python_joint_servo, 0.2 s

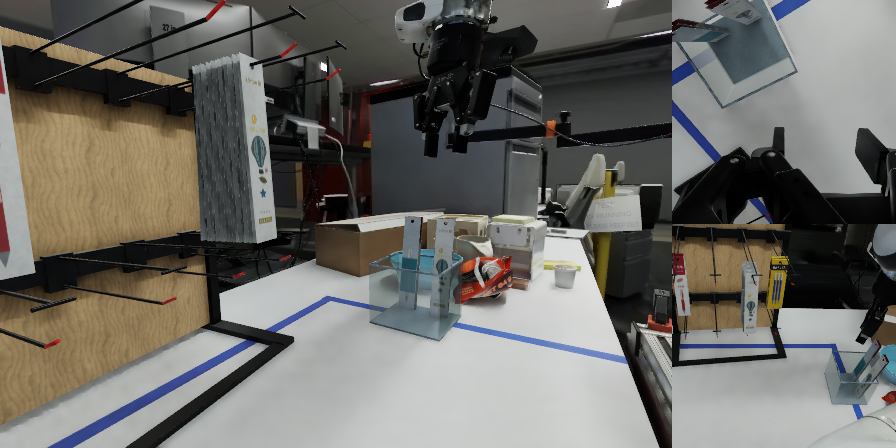R joints 20 -46 -41 -152 -24 115 -61, 335 -125 305, 5 11 -99, -86 51 2, 53. Camera 191 398 267, 54 -83 -13, -84 -54 -2
arm.servo_j([0.341, -0.799, -0.708, -2.655, -0.413, 2.010, -1.068])
arm.gripper.move(0.053)

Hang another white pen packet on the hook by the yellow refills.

arm.servo_j([0.473, -0.648, -0.880, -2.530, -0.403, 2.078, -1.284])
